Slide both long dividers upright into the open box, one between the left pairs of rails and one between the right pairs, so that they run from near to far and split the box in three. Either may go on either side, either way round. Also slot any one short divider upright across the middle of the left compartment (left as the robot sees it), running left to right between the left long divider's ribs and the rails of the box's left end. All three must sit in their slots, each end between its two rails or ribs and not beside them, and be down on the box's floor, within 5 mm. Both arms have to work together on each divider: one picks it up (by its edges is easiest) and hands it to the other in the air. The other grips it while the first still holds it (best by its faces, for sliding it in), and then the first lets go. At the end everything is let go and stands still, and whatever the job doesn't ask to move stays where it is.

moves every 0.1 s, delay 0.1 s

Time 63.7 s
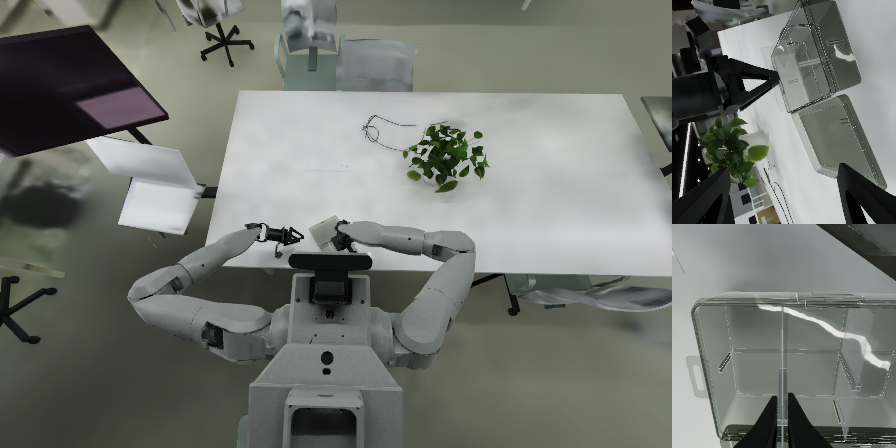C568 R505817349500600501413501451007e606741318 L457798352592540499461591513066e345731275

R498502499
R498503499
R498503498
R499502498
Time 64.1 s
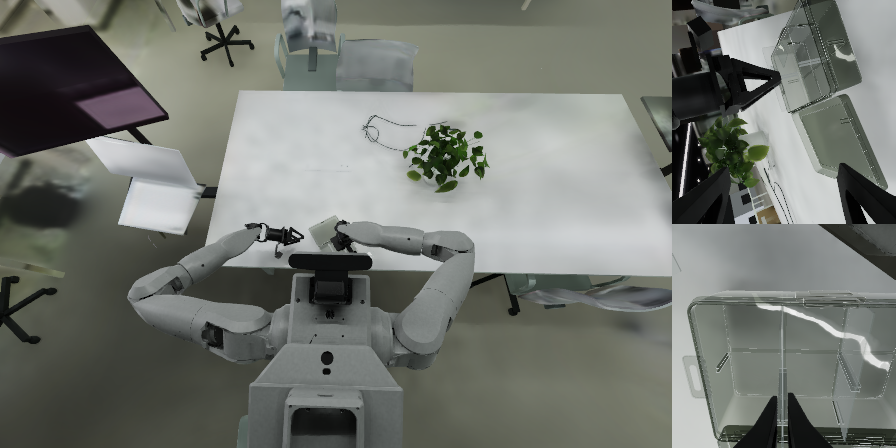C568 R504817349501600501413501451007e606742318 L457798352592540499461591513066e345731275

R499501499
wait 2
R500504499
R500507500
R500509500
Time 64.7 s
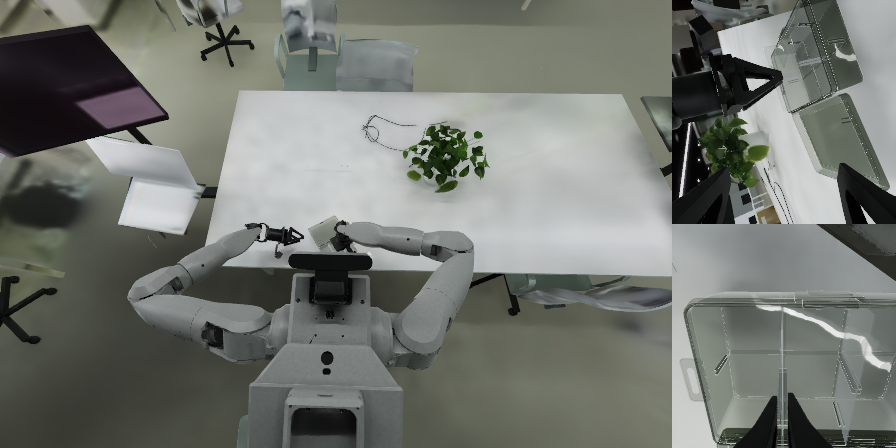C568 R504819349500600501413501451007e605743318 L457798352592540499461591513066e345731275

R501508500
R501508501
R500508501
R500508501
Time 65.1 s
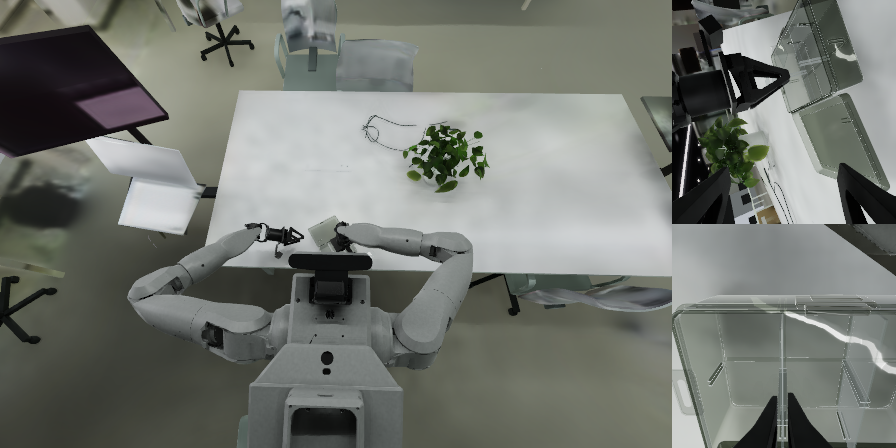C568 R504822350500600501413501451007e605744317 L457798352592540499461591513066e345731275

R500507500
R501506500
R501506500
R500504500
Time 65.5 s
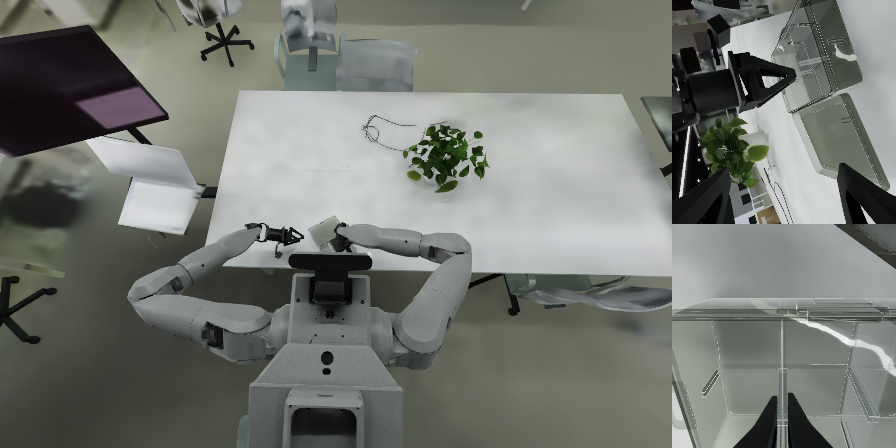C568 R504824350500600501413501451007e604745317 L457798352592540499461591513066e345731275

hold
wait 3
R501500500500499500540
R501500500500499500540
R501488501500500500540
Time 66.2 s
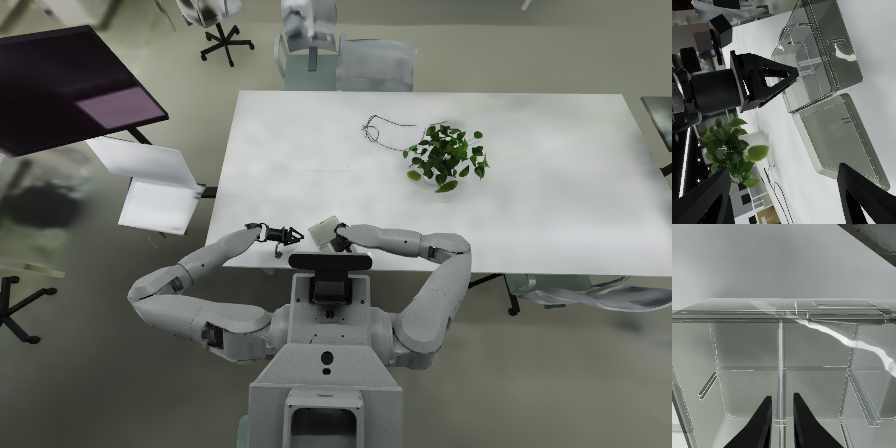C568 R504825349500600501413501450034e604744317 L457798352592540499461591513066e345731275

R501475501500500500534
R505459503500505500520
R510448509501510501510
R525463514502512501500
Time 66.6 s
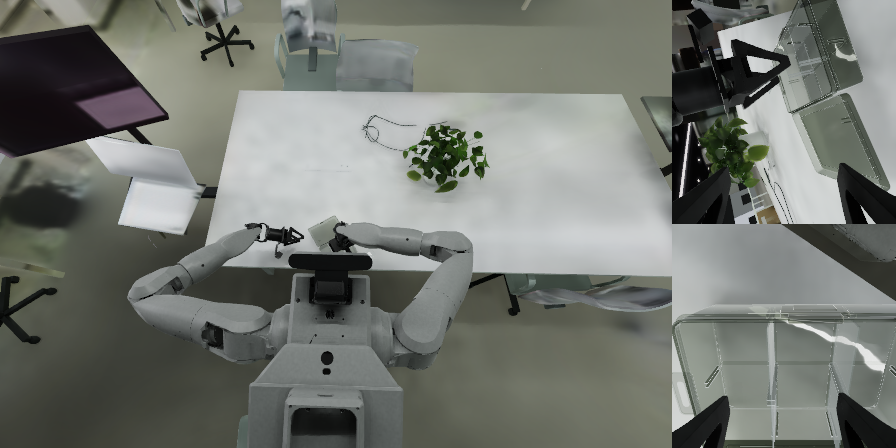C568 R504813348500600499411500455067e607741317 L457798352592540499461591513066e345731275

R537482513502511500500e529489483
R540495509501510499500e529494479
R540503504499509499500
R538503505499509500500
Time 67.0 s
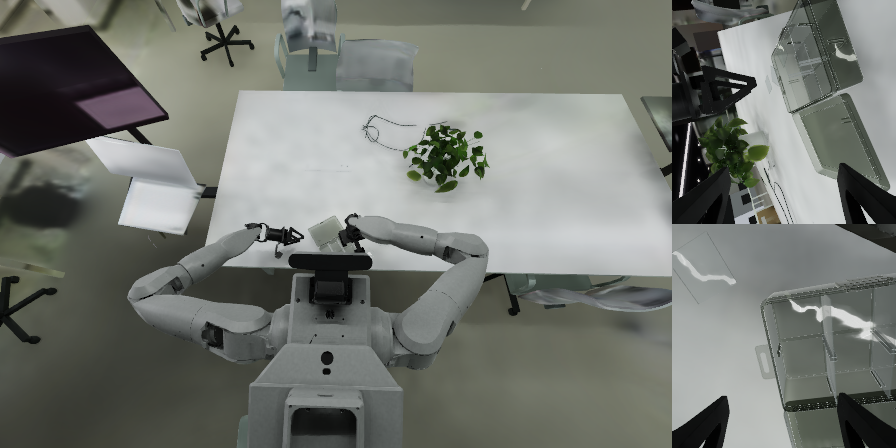C568 R519809353501600501405501469067e617736311 L457798352592540499461591513066e345731275

R537503507500509500500
R538502509501509500500
R539502509501510500500
R538502508500510500500
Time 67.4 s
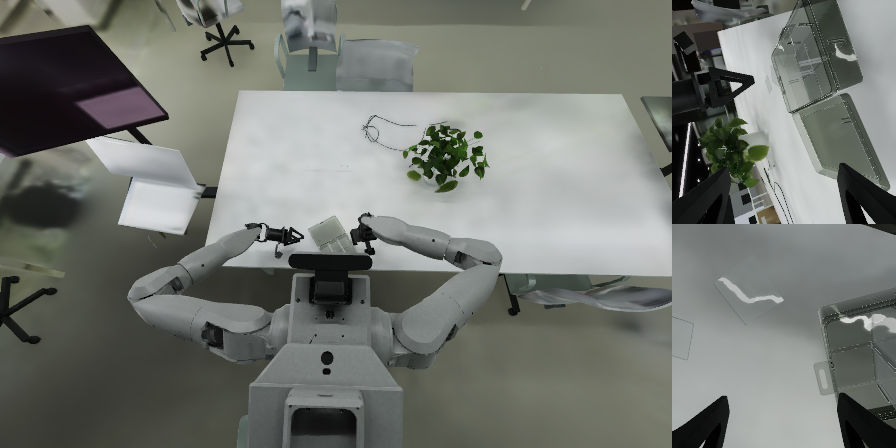C568 R531810354500600501402500479067e625733305 L457798352592540499461591513066e345731275

R538503508500509500500
R539503509500509500500
R539502509500509500500
R539505509501510499500
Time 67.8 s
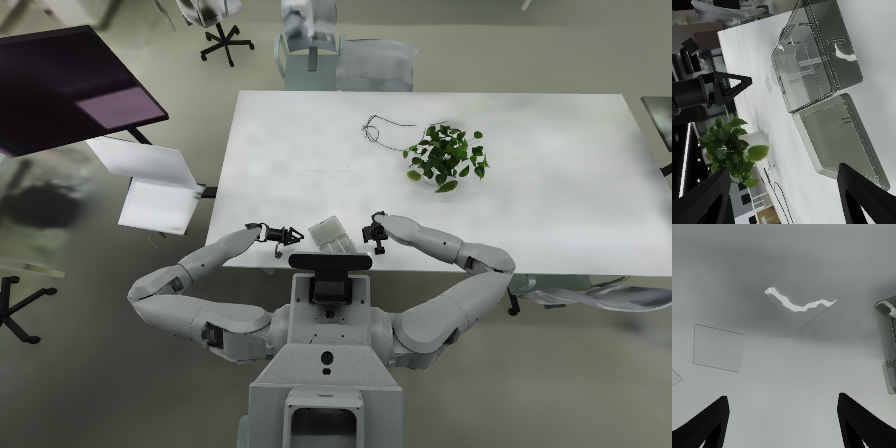C568 R547812357500600500400500492067e632730297 L457798352592540499461591513066e345731275

R538508509501510500500
R536509507500509500500
R526516504500509499500
R515521503500508499500
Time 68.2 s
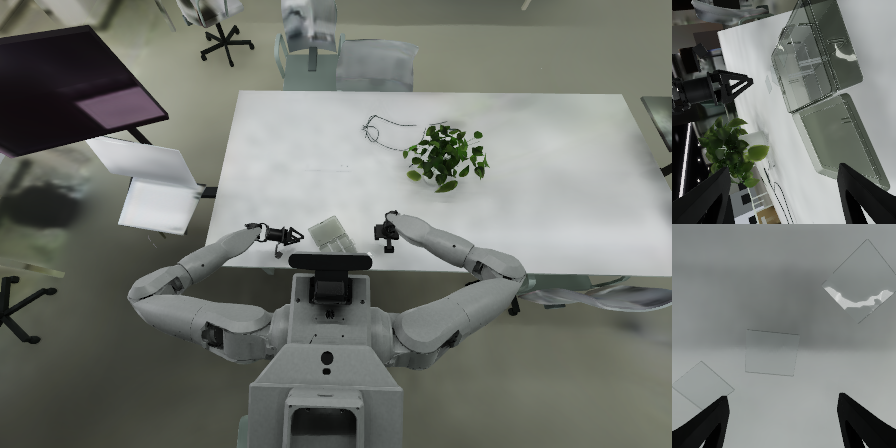C568 R559816359501600500400501504067e635729292 L457798352592540499461591513066e345731275

R506522500500506500500
R501518499500504501500
R501514499500504501500
R501508500
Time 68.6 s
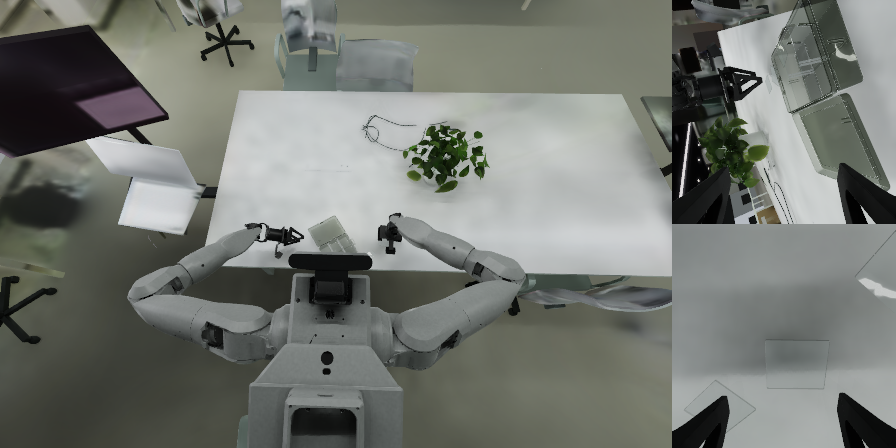C568 R561824359500600500401500512067e635730290 L457798352592540499461591513066e345731275

R501506500
R499505500
R499507499
R499507498
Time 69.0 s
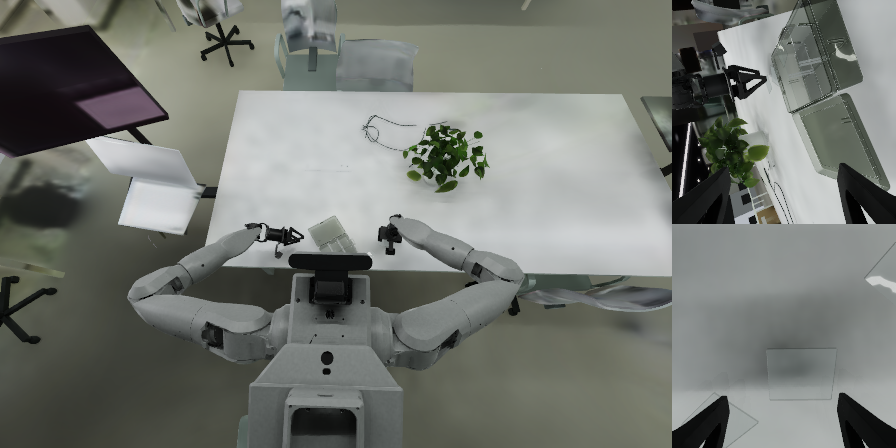C568 R561827359500600500401500512067e635731290 L457798352592540499461591513066e345731275

R499506498
R499506499
R499504499
R499502499
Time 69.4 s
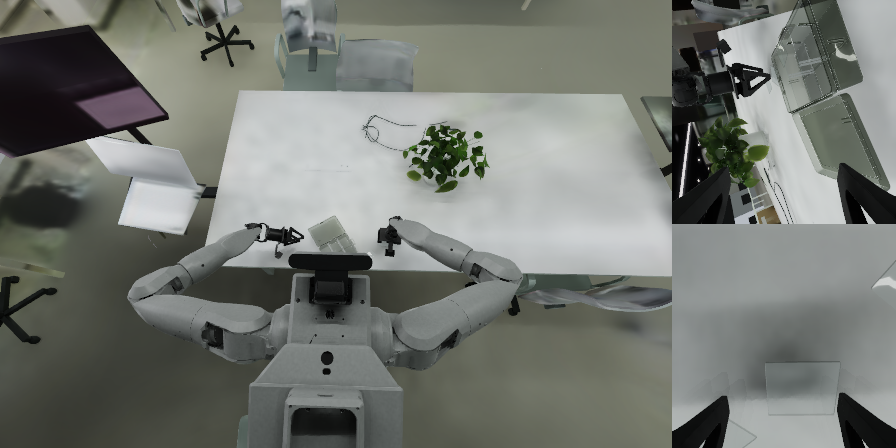C568 R561829358500600500401500513067e635732290 L457798352592540499461591513066e345731275

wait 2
R499499501
hold
Le499494504
Le498489509
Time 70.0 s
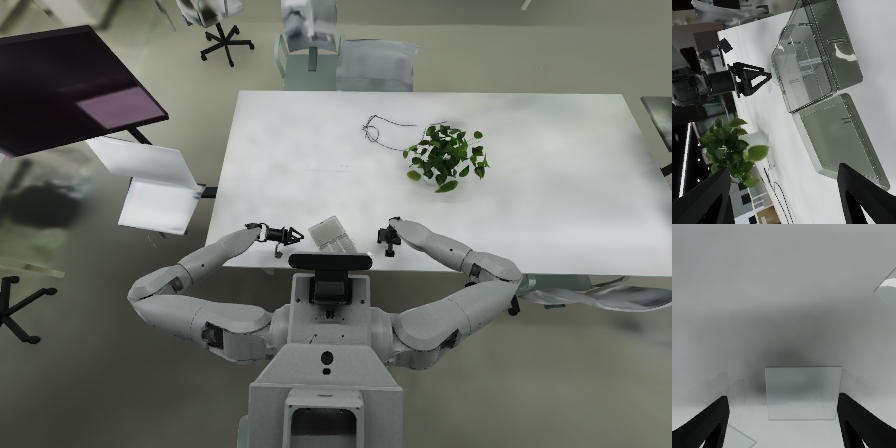C568 R561829358500600500401500513067e635732290 L457799351592540498461591512066e345730276

L499497503e497486511
L499493507e498485512
L500495505e498484513
Le498483513
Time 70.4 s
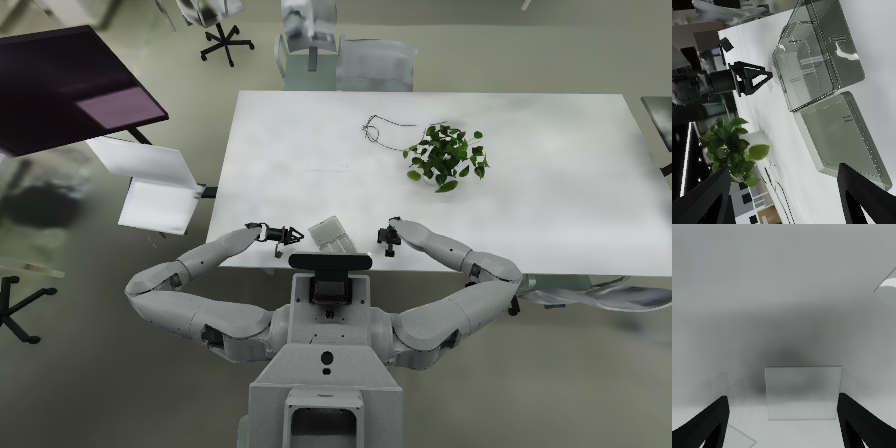C568 R561829358500600500401500513067e635732290 L457797353592539499461591513066e345725280

L499502499e498483513
Le498482513
L498497503e498483512
L498498503
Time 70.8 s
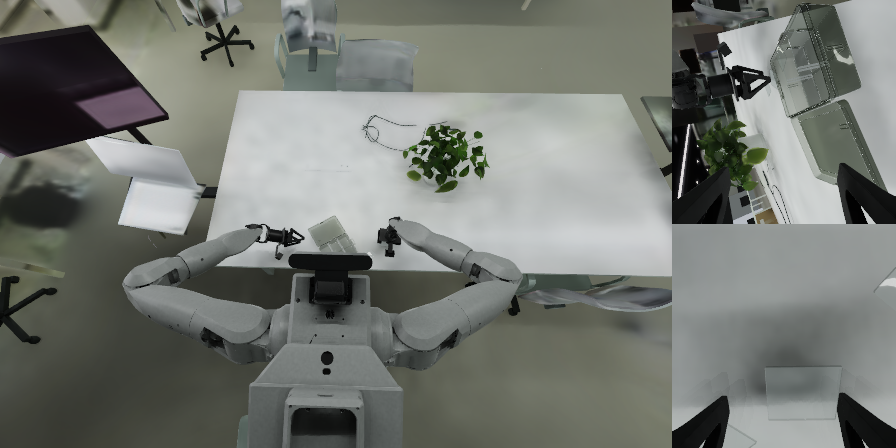C568 R561829358500600500401500513067e635732290 L457798352592540498461591513066e344722283

hold
L499505495
L499506494
L499503497
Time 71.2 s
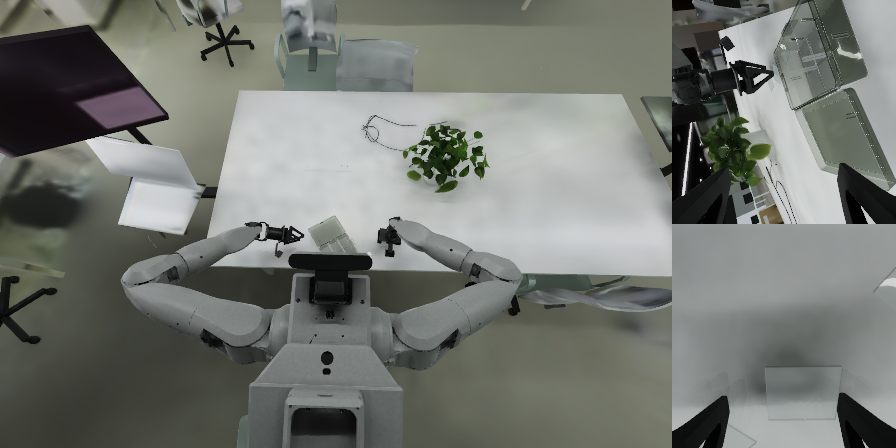C568 R561829358500600500401500513067e635732290 L457798352592540498461591513066e344720284

hold
L500498502
hold
hold
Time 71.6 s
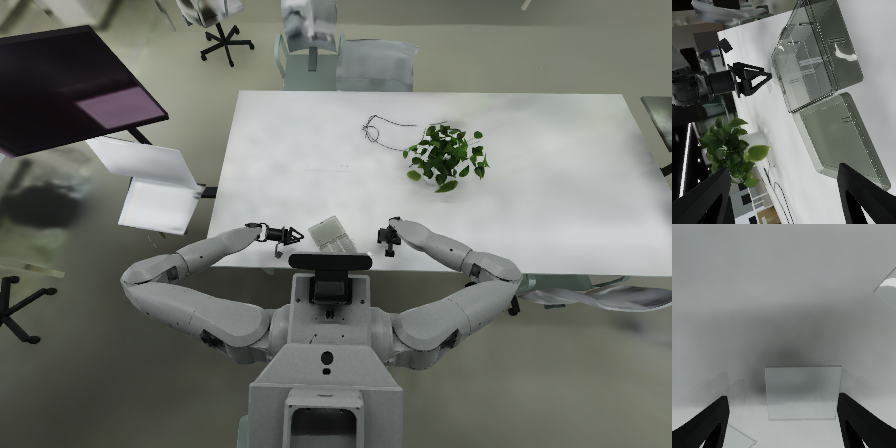C568 R561829358500600500401500513067e634733290 L457797352592540499461591513066e344720284

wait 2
R498502502
R496503503
R494504504500499500500
R494505504
R495506504
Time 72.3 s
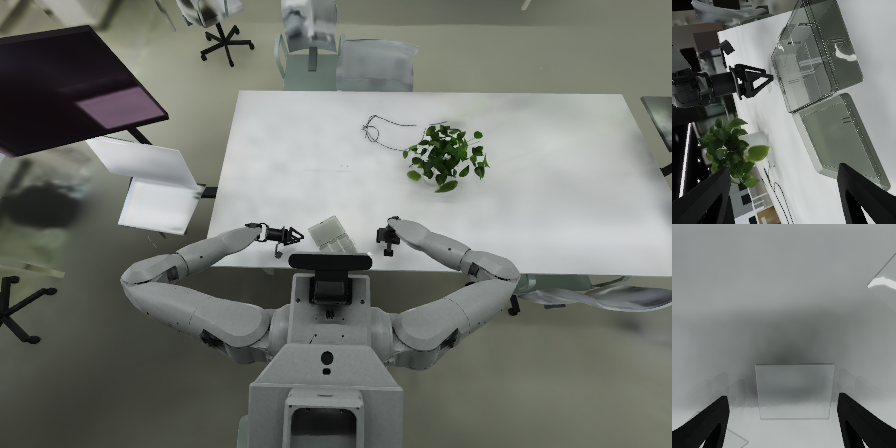C568 R559830360500600501401500512067e633734292 L457797352592540499461591513066e344720284

R495506503
R496504501
R498504500
R500505499
